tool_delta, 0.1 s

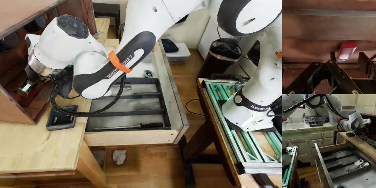R -393 381 349, -72 69 6, -8 0 -100, 46. Camera 414, 4 74 67, 100 -6 0

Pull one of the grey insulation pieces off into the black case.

R500500498500500500501
